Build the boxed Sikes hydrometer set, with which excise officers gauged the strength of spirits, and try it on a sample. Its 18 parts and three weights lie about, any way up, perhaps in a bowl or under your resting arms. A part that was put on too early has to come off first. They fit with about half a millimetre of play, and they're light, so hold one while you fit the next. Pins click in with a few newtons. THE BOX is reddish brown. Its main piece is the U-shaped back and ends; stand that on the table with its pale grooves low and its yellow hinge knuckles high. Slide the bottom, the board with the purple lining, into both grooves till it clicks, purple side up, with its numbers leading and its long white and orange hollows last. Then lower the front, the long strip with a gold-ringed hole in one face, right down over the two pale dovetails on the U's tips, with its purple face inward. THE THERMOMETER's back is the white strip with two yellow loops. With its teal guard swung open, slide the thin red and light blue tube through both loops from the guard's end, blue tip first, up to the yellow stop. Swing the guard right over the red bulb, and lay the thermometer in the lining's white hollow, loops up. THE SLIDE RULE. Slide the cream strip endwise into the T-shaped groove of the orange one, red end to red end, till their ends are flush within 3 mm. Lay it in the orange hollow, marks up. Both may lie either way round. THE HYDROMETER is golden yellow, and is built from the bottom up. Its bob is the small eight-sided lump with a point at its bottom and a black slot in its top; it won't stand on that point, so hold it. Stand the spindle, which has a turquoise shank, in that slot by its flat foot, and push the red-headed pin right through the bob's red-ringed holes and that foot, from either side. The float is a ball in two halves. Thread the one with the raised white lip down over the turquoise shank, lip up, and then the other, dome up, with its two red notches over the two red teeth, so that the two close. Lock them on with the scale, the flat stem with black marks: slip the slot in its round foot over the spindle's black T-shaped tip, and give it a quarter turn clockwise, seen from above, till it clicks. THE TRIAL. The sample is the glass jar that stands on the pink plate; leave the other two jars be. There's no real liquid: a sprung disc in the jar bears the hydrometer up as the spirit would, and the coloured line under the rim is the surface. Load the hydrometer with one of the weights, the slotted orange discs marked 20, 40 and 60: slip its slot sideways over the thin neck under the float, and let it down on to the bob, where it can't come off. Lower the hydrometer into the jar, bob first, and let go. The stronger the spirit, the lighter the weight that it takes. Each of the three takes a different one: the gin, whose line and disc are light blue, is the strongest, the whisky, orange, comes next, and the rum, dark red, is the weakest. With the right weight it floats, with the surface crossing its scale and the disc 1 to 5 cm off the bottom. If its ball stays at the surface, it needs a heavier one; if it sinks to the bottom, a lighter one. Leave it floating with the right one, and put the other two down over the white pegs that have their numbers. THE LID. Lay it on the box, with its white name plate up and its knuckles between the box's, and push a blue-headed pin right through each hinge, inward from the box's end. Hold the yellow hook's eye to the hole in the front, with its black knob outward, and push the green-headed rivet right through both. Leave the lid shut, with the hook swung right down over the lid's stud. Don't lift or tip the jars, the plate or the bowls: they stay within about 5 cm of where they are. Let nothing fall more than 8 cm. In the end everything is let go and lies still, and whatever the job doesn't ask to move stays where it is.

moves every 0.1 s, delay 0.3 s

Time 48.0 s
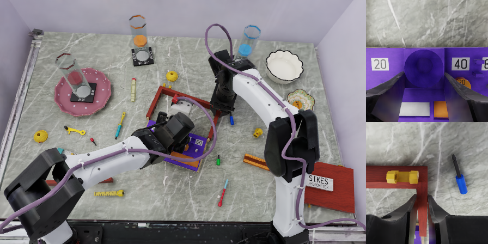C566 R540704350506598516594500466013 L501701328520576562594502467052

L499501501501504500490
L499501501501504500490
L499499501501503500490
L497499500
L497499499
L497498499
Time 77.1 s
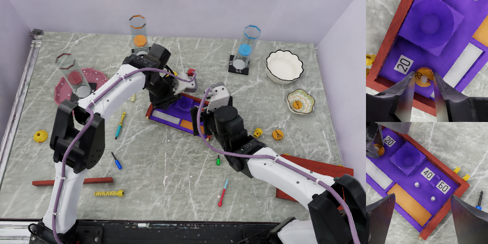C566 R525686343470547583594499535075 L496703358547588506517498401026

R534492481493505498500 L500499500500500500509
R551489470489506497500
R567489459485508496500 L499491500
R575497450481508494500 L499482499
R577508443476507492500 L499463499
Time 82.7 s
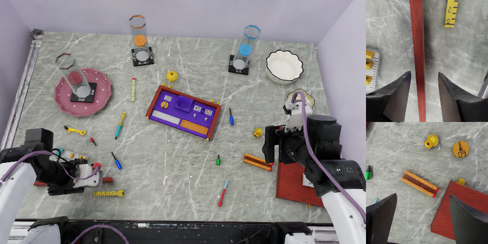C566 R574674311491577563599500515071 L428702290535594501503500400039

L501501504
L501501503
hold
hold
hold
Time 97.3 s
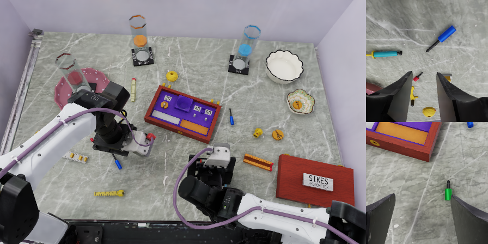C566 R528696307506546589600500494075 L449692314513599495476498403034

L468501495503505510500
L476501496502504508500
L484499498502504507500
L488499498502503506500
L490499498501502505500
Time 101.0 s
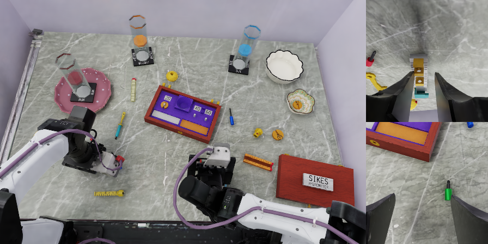C566 R528696307506546589600500494075 L429705308500600499473499404029

L502503505
L501503504
L501503504
L501503504
L501503502
L501501502
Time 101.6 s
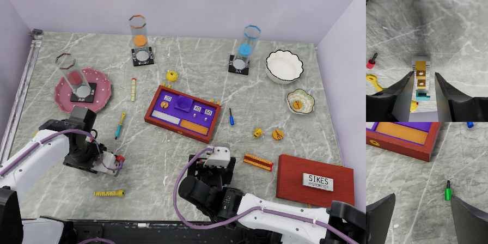C566 R528696307506546589600500494075 L429705309500600500473500404029

hold
hold
hold
L501500500500500500470
L501500500500500500470
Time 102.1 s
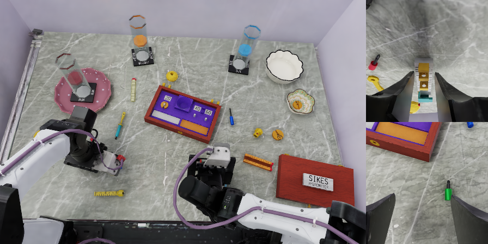C566 R528696307506546589600500494075 L429706309500600500473501404029

L501500500500500500481
L500500500500500500488
L500500500500500500488
L501500500500500500488
hold
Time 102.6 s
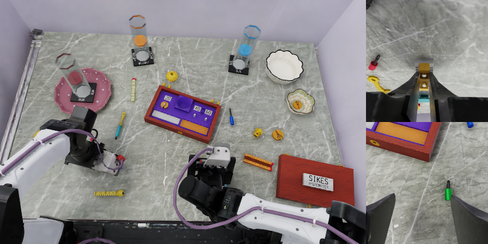C566 R528696307506546589600500494075 L429706309500600500473501404013

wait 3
R492500498500498500460 L500491500
R484499497501497501460 L500482500
R462499494502493501460 L504464501500497500490
R441497491503489501463 L508447503501494500490
R420493491505486503468 L521451510501479499490
R412489491506485505485 L534464511499464499490
R410488491507485505500 L544484511496450499490
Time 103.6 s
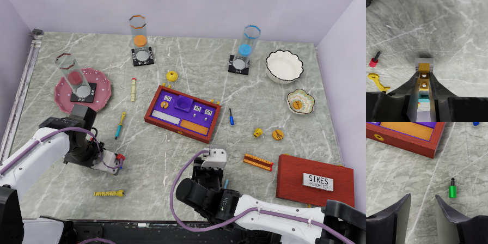C566 R522698305501546589600497500015 L429701311500600500474500403013

R409488491507485504500 L548496511494440499490
R409488490507485504500 L545498512496439500490
R408489490507484504500 L542495513498440500490
R408490488507483504500 L533493509500451500490
R408491487507482503500 L525493505500461500490
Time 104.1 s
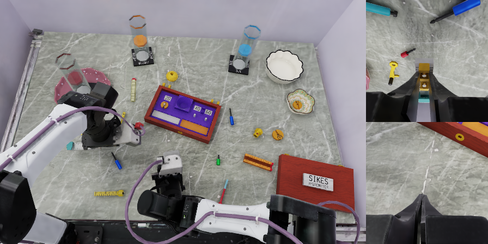C566 R489697302482541589598499520000 L445694318501600499520499402013

R416492488505483503500 L517493501499472500490
R425492490504485503500 L513493500499479500490
R444493499502489503500 L509493500500487500490
R457494507501492502500 L506493499500492500490
R471497509500495502500 L504493499500495501490
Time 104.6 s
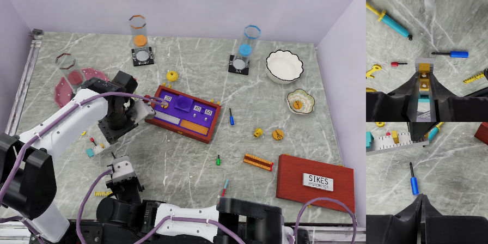C566 R458696300466534588593498537000 L455694322501600499560499420013

R478498507500496502500 L503493500501497501490
R485499506500497501500 L503493501
R488499504500497502500 L503494501
R488498501499497502500 L502494502
R489498500499497503500 L500496501
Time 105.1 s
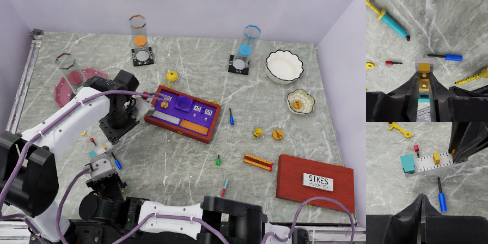C566 R449695302461533586591497542000 L455694321501600499565498424013

R489498501499498503500 L499497501
R490498501499498503500 L498499500
R491498501499498503500 L498499500
R494499500
R496499500
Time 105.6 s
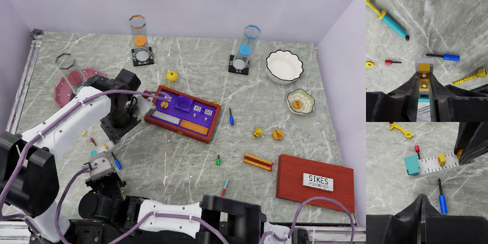C566 R448695302460533586590498543000 L456693321501600499566499425013

R498500500
hold
hold
hold
hold
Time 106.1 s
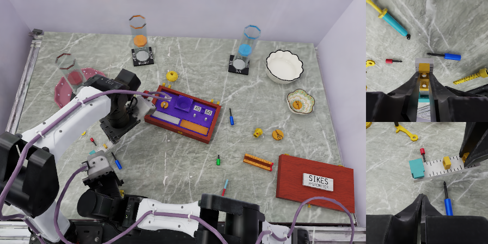C566 R446694302458533585590500544000 L456693321500600500566500425013

R500500503
R499500505501500499500
R496499509
R494499511502499500500
R492496511
R492495509
R492492506
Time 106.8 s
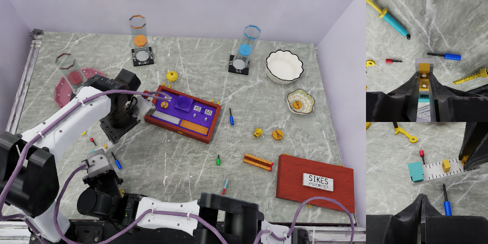C566 R446694305458532585590499544000 L456693321500600500566500425013

R493491505
R494491504
R494490506 L502501499
R493490508 L503502499
R494491509 L503502498
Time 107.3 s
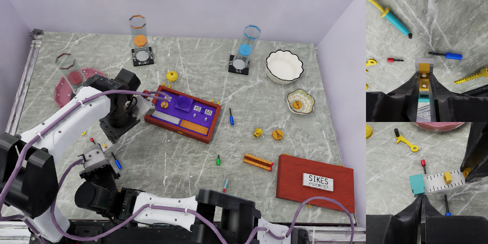C566 R443693307458531585589499545000 L455692322499600501566501425013

R493495511 L503501497498499498490
R495500510 L502501498
R494506507499500496500
R494509505499499496500
R494510504499499496500
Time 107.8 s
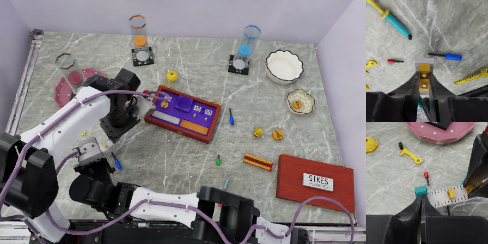C566 R440688312457529586590502544000 L456692322501600501565500424013

R495510503499499496500
R497508501499499497500
R498506499499499497500
R500506499
R499505499
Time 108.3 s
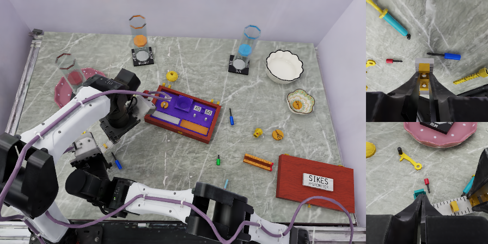C566 R438689314458529586590499544000 L456692321500600501566500425013

R501500494
R503496489498498499500
R506491486
R510486485
R512484485
